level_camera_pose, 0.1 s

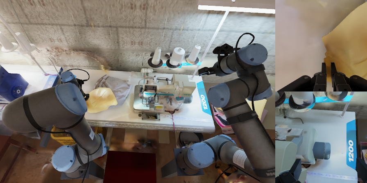R 402 591 528, -1 88 48, 100 -1 4, 87. L -385 978 563, 5 100 1, 98 -5 18, 9. Camera 1018, 2 82 57, 100 -3 0
R601648382499588548600499504087 L404745391505600501598495518009

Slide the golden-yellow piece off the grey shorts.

L400744390504600501599496513000
